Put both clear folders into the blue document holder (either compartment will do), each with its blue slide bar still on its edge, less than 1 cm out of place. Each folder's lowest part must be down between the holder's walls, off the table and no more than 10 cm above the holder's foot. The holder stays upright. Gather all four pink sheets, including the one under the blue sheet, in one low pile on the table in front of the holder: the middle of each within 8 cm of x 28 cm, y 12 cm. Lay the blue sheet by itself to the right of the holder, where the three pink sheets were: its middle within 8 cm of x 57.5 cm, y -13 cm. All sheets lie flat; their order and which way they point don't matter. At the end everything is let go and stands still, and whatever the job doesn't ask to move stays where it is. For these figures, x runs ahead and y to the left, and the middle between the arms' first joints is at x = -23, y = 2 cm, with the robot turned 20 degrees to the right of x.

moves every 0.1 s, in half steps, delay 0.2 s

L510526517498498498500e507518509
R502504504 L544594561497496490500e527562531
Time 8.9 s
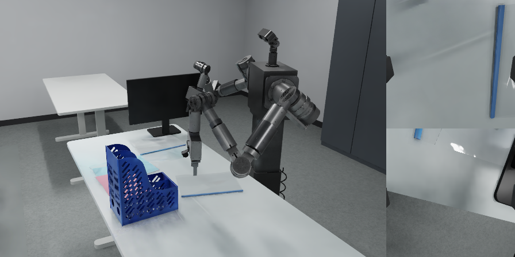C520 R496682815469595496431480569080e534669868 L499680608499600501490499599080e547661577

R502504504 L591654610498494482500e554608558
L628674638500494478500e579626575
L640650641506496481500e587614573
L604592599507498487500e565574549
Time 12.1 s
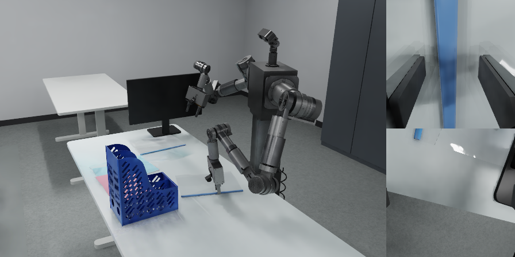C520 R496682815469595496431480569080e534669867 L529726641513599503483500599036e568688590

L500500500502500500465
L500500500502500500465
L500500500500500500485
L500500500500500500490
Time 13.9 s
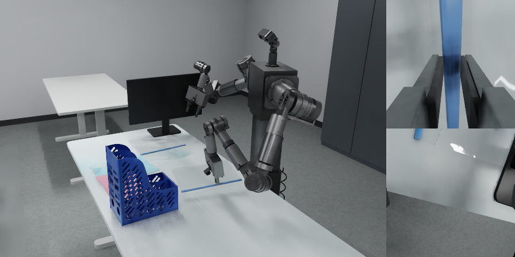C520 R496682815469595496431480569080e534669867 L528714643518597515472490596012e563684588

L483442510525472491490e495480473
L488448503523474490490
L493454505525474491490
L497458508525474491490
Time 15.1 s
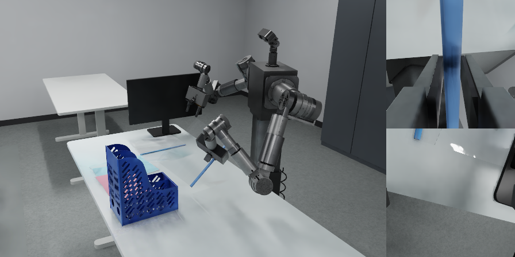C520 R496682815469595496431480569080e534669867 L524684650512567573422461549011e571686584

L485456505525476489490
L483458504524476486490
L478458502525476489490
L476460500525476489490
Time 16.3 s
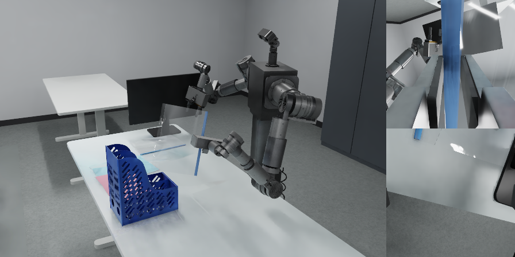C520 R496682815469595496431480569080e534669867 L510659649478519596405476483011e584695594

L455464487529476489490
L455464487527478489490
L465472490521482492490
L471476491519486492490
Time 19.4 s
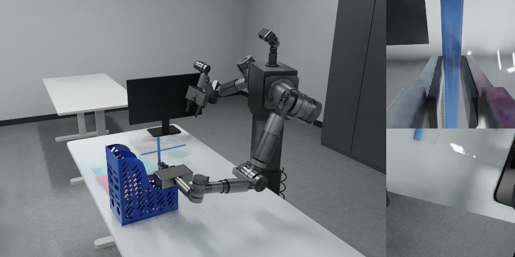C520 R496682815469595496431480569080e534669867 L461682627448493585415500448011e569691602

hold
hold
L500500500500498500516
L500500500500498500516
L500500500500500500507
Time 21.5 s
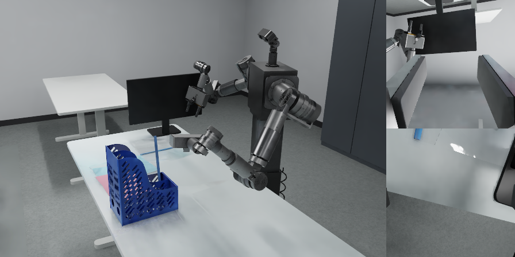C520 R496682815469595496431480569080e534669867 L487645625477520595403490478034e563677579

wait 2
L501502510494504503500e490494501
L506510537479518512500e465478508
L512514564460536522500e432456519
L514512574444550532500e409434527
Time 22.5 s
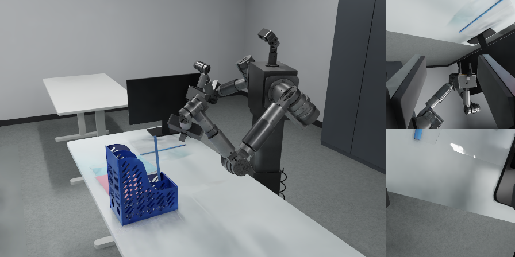C520 R496682815469595496431480569080e534669867 L491650640503562578411466530034e543661584

L498478502468526519500e462444522
L498488502487508507500e485476510
L500496502
hold
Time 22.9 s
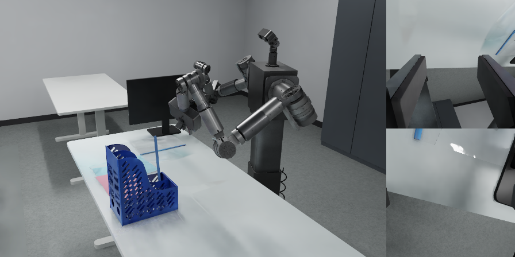C520 R496682815469595496431480569080e534669867 L492647641507584554428466561034e532647589

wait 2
R493520471494500501500e508522483
R483562410480498502500e532568447
R485592372472498501500e559598420
R501582392476500498500e558584430
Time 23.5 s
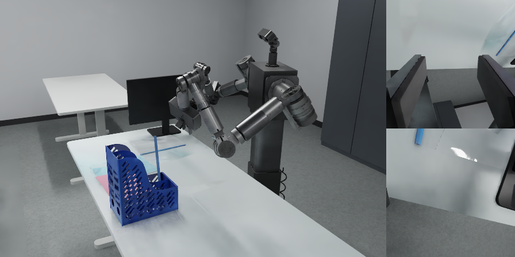C520 R494685810467594493431482570080e536672865 L492647641507584553429467561034e531646590

R509540453490500495500e528536467
R507512489
hold
hold
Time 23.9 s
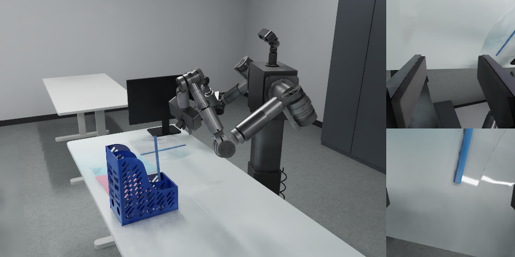C520 R493697793468593480431491572080e544685854 L492647641507584553429467561034e531646590

hold
R490502497500502500500e497500494
R467508493498508496500e490504477
R439520486497514492500e478506456
R422532478497518488500e472506437
R420546474500518482500e468504424
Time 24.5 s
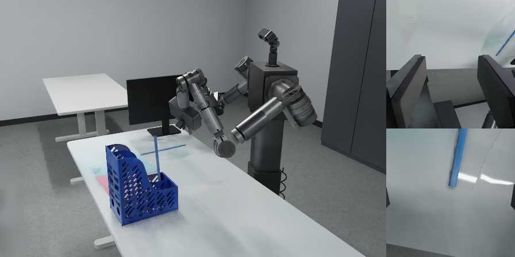C520 R488699793469593482434493575080e542685851 L492647641507584553429467561034e531646590

R431556469502516480500e468502418
R445562468506514479500e472500419
R459560468508510481500e474496425
R475548471506506484500e482496442
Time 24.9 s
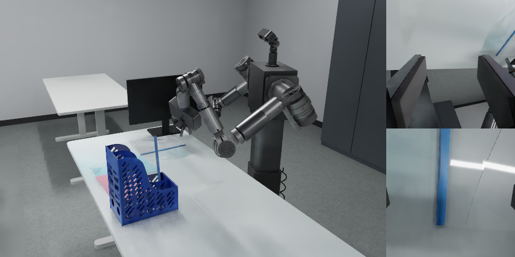C520 R472710789479597487445499583080e537686837 L492647641507584553429467561034e531646590

R490530481505504490500e490496463
R497510490e496498483
R498502496
hold
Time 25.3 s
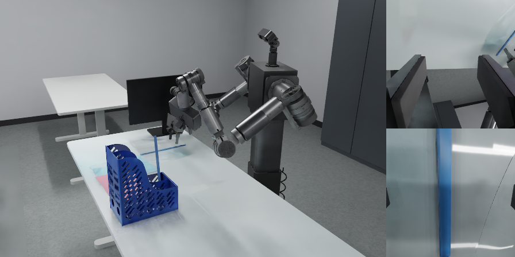C520 R468718785488599492449500586080e533685826 L492647641507584553429467561034e531646590

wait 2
R502512498e506504499
R504534496498504500500e518514500
R508542497e520516500
R508524499e510508499
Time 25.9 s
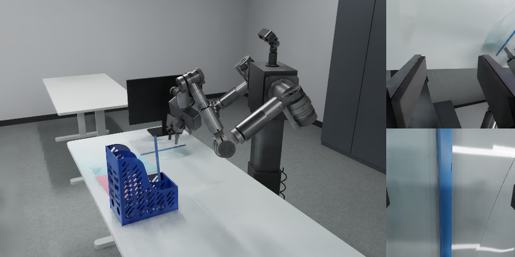C520 R467720785487599492449500586080e534686826 L492647641507584553429467561034e531646590

R504506500
hold
hold
hold
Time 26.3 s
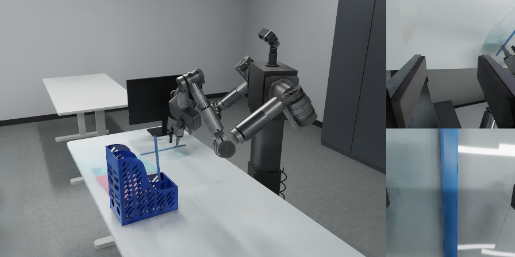C520 R468724784488599492450501587080e536688826 L492647641507584553429467561034e531646590

R500502500500502500460
R500504500502502500460
R500504500500500500473
R500504500500500500489
R500506500500500498495
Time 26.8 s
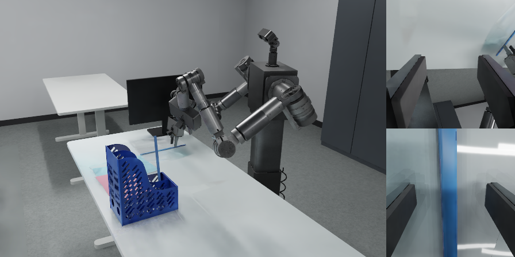C520 R468724784487599493451500587042e536688826 L492647641507584553429467561034e531646590

R500506500
R500504500
R500504500
R500504500
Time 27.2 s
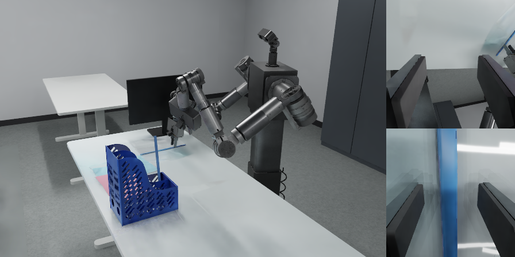C520 R468725785488599493451501587035e536688826 L492647641507584553429467561034e531646590

R500504500
R500506500
R500506500
R500504500
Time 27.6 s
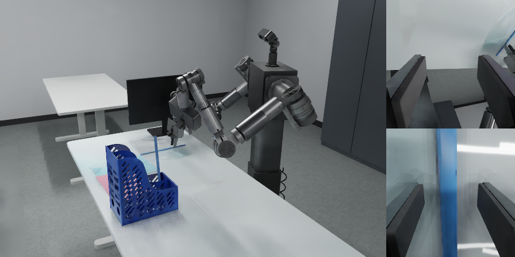C520 R468726784488599492451501587034e537688826 L492647641507584553429467561035e531646590

R500500500
hold
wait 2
R500500500500500500466
R500500500500500500466
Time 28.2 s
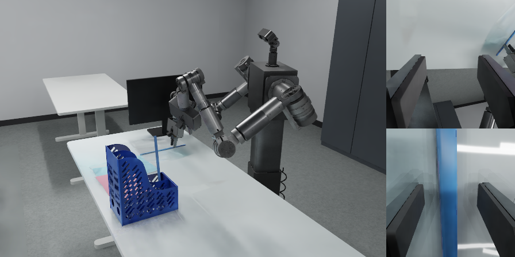C520 R467726784488599492451501587034e537688826 L492647641507584553429467561035e531646590

R500500500500500500485
R500500500500500500489
R500500500500500500489
R500500500500500500489
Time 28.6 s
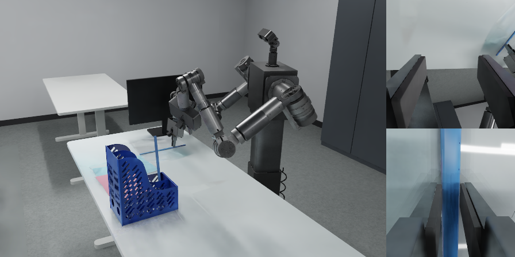C520 R467726784488599492450501587011e537688826 L492647641507584553429467561035e531646590

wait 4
R512476499
R524452497
R527440493
R525438493
R511466495
R500490498
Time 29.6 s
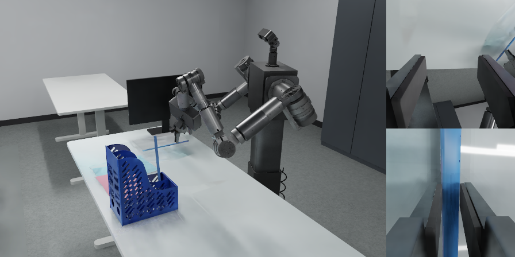C520 R472719784489599493450501587011e536687825 L492647641507584553429467561035e531646590

hold
hold
R501502494e500500496
R501504472498504498490e495498485
R502506446496508498490e489494471
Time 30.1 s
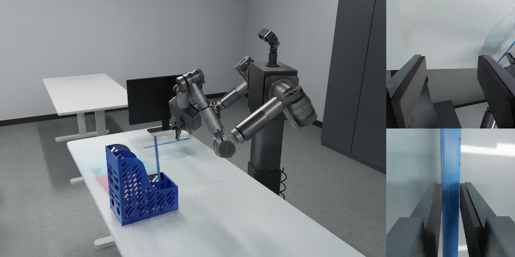C520 R474714783488599493450501587011e534686824 L492647641507584553429467561035e531646590

R502506420496510496490e484490456
R506508400497514494490e482486444
R510508382497516494490e481482436
R516506369496516496490e481478428
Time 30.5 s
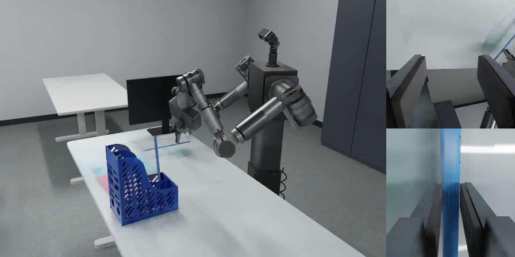C520 R474716771491599491457504590011e532685818 L492647641507584553429467561035e531646590

R520504365498516496500e482474424
R526504368500518496500e484470422
R532504371502520498500e486468420
R500500500500500500500
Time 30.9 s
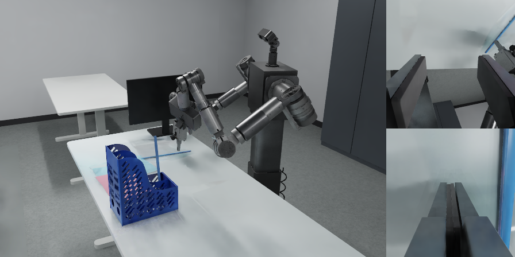C520 R477718748493599490470507595000e529681805 L492647641507584553429467561035e531646590

R500500500500500500500
R497504486502512500500
R511500475
hold
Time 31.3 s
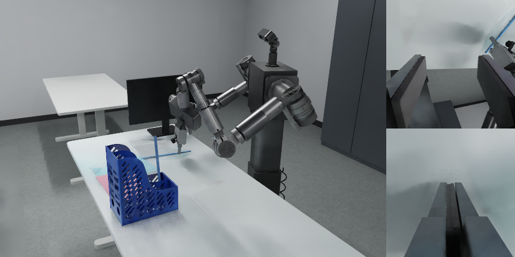C520 R480719736493599492479507597000e527678800 L492647641507584553429467561035e531646590

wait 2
R500500500500500500534
R500500500500500500534
R500500500500500500518
hold
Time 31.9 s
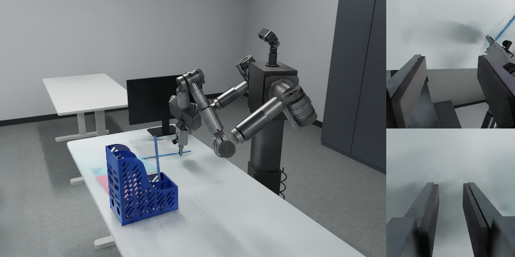C520 R481719734494599491478507597024e527678798 L492647641507584553429467561035e531646590

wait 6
R491500533500494502500e499506528
R473500608503480508500e497518590
R467498667509472513500e502522635
R477500648509480511500e506516617
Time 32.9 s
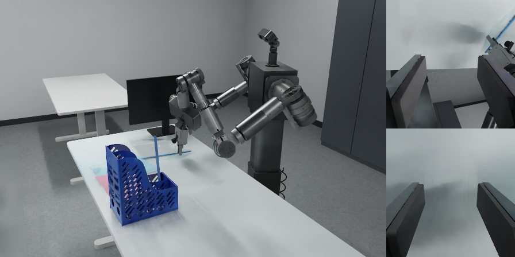C520 R479718739492599491473506596034e527678802 L492647641507584553429467561035e531646590

R490502575506494505500e506508561
R498502520
hold
hold
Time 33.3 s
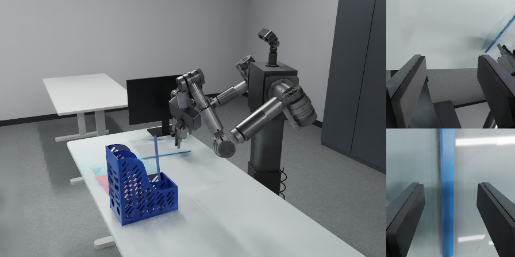C520 R475718762488599495461500592034e527681820 L492647641507584553429467561035e531646590

hold
R500512498e506506503
R498534496500504500500e516514502
R500540496e518516500
R504522496e510508501
R504506498
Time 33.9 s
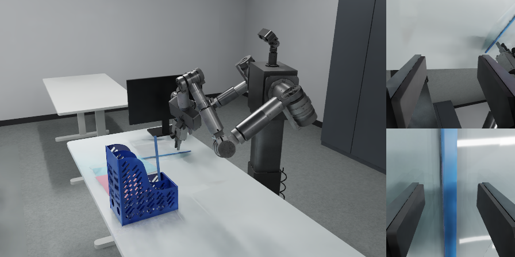C520 R474722761487599494463500593034e528682820 L492647641507584553429467561035e531646590

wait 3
R500504500
R500504500
R500504500
R500506500
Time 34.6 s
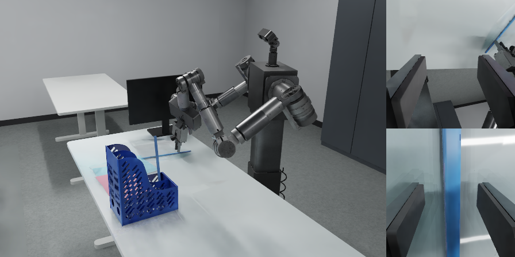C520 R475724761487599495463500593034e529683820 L492647641507584553429467561035e531646590

R500506500
R500504500
R500504500
R500504500
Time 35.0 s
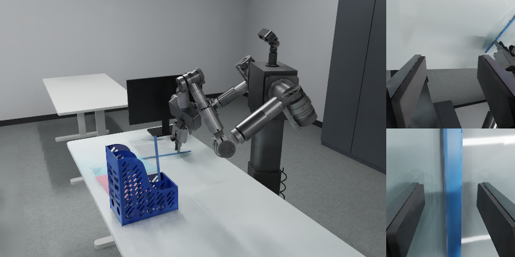C520 R475725761487599495463500593034e530683820 L492647641507584553429467561035e531646590

R500506500
R502506500
R502504502
R500504502
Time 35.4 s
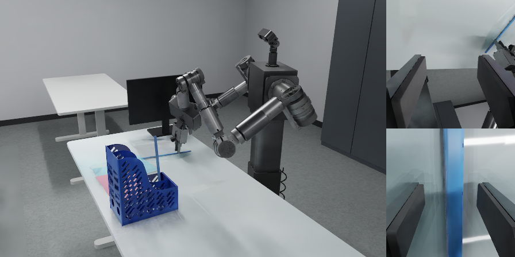C520 R475726761487599495463500593034e530684820 L492647641507584553429467561035e531646590

R500506500
R500500500
R500500500
hold
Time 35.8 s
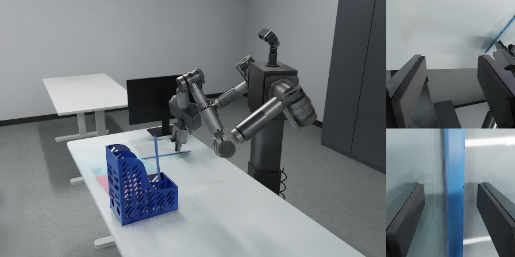C520 R475726760487599494463501593034e530684820 L492647641507584553429467561035e531646590

hold
R500500500500500500466
R500500500500500500466
R502502502500500500486
R500500502500500500489
R500500502500500500489
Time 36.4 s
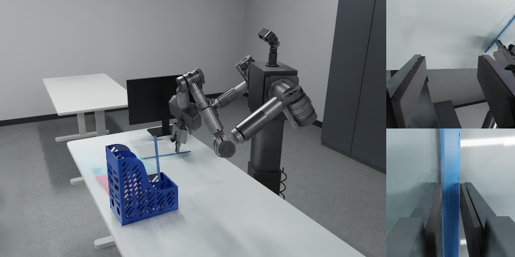C520 R474726761487599494463500593011e530684820 L492647641507584553429467561035e531646590

R500500500500500500489
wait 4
R519470496
R533440489
R534428483
R536426482
R519456488
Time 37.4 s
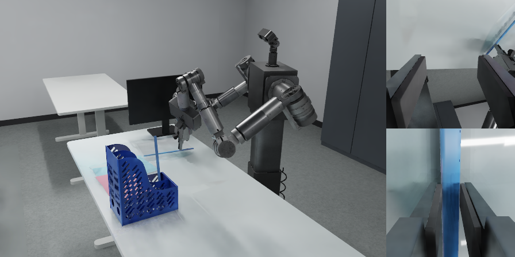C520 R480719760488599495463500593011e530683819 L492647641507584553429467561035e531646590

R503486494
hold
hold
R500504484500504498490e499498486
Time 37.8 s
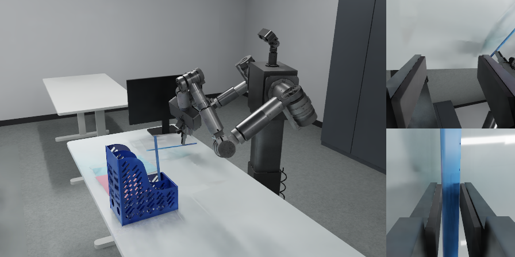C520 R484712758487599495463500593011e528682815 L492647641507584553429467561035e531646590

R500514444498512498490e499496454
R505524392496522496490e503494416
R517534353496528496490e510488382
R531534334498528498490e520480369
R543534334502526498490e526474364
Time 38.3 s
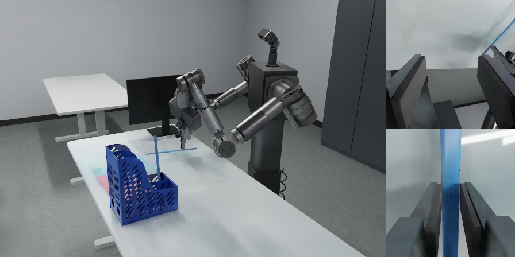C520 R483716744489599495476502597011e529680804 L492647641507584553429467561035e531646590

R549526352504522502500e531470379
R546516384504516504500e532474405
R531508429502508502500e522482442
R500500500
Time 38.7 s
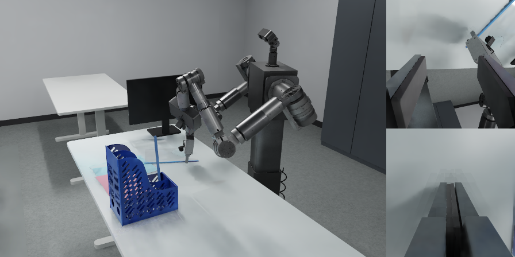C520 R491723713488599499497501600000e533676781 L492647641507584553429467561035e531646590

R500500500
R503504490
R507500491
hold
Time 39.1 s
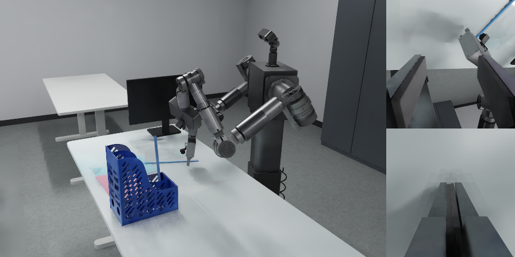C520 R493724708487599500500500600000e535674776 L492647641507584553429467561035e531646590

hold
R500500500500500500534
R500500500500500500534
R500500500500500500518
hold
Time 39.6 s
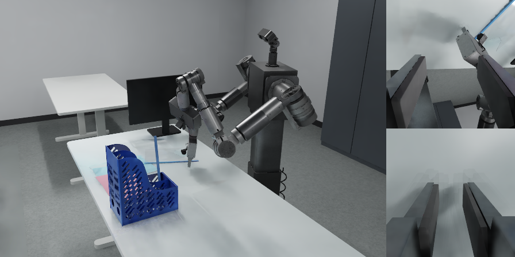C520 R493724707487599500499500600024e535674775 L492647641507584553429467561035e531646590

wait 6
R491498509e496498504
R470492535503496494500e487496513
R447486565503490488500e478492522
R433482584501490486500e471490531
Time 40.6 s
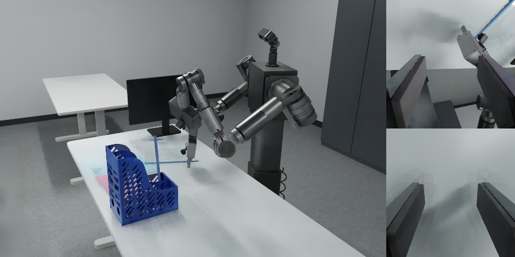C520 R492723709488599500498500600034e535674776 L492647641507584553429467561035e531646590

R434480590499490486500e468488535
R448482577497490488500e473490529
R465488551497496492500e482492520
R486494521e491496507
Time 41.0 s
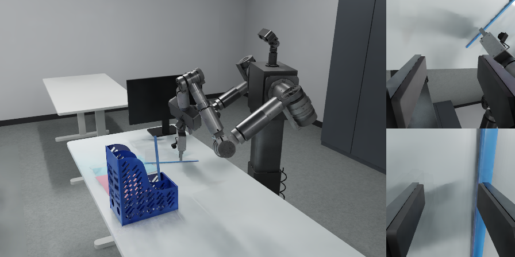C520 R481720723496600500489499599034e530672780 L492647641507584553429467561035e531646590

R495498506
hold
hold
hold
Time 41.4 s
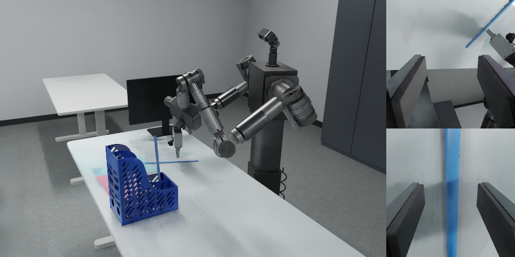C520 R477719730500600499488501599034e528672783 L492647641507584553429467561035e531646590

R502512500e504504500
R504536502500504500500e512514503
R506540505500506498500e514516503
R506522503e506508501
R502506500
hold
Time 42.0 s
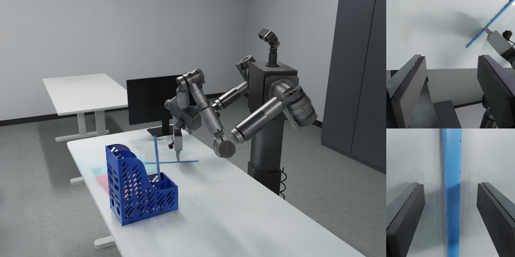C520 R477724730500600499489501599034e529673784 L492647641507584553429467561035e531646590

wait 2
R500502500
R500504500
R500504500
R500504500
R500506500
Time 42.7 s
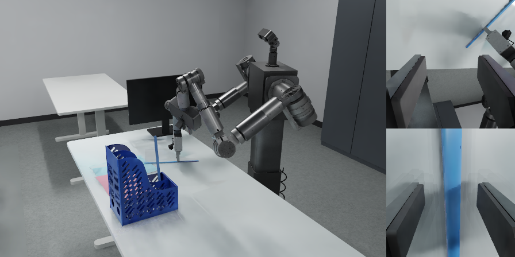C520 R477724730500600499490501599034e530674784 L492647641507584553429467561035e531646590

R500506500
R500504500
R500506500
R500506500
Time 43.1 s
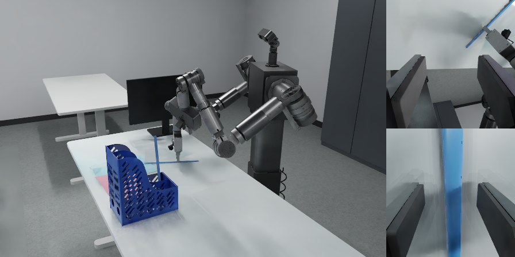C520 R477725730500600499490501599034e530674784 L492647641507584553429467561035e531646590

R502504500
R500504500e493500509
R500506500e493498511
R500500500
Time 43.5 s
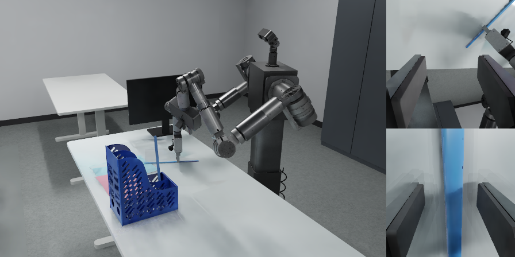C520 R477726729501600499490501599034e530674784 L492647641507584553429467561035e531646590

R500500500
hold
hold
R500500500500500500466
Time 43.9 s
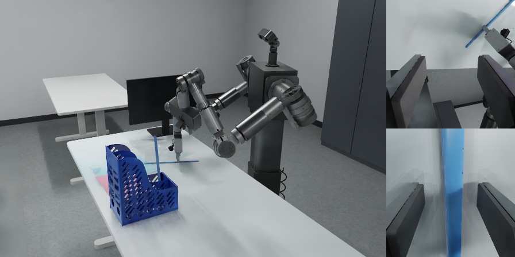C520 R477727729501600499490501599034e529674785 L492647641507584553429467561035e531646590

R500500500500500500466
R500502500500500500485
R500502500500500500489
R502500500500500500489
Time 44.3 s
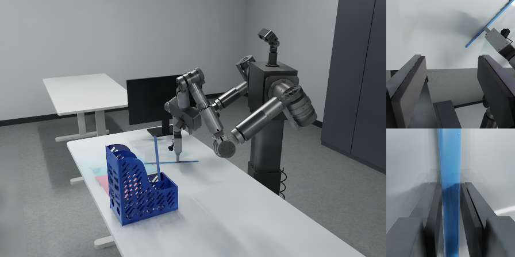C520 R477726729500600499490501600012e529674785 L492647641507584553429467561035e531646590

R502500500500500500489
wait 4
R502496500
R506492499
R513496489
R518500482
